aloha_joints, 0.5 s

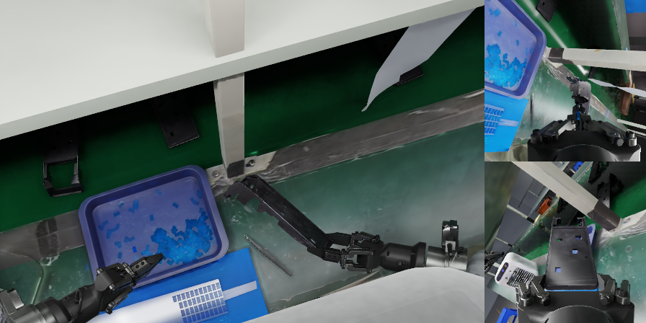R joints -41 -3 -70 113 101 26 -43, 214 -187 158, 49 81 -32, 31 -51 -80, 77. L joints -10 3 87 -132 -140 17 4, 259 92 254, 32 -82 -47, 30 -38 87, 7. Camera 117 -10 1092, 30 -9 -95, -30 -95 0
[-0.168, 0.055, 1.516, -2.300, -2.445, 0.303, 0.072, 0.07, -0.714, -0.054, -1.218, 1.978, 1.769, 0.452, -0.747, 0.86]

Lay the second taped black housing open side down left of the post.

[-0.145, -0.059, 1.541, -2.271, -2.491, 0.198, 0.159, 0.04, -0.723, 0.188, -1.217, 1.982, 2.182, 0.109, -0.930, 0.62]
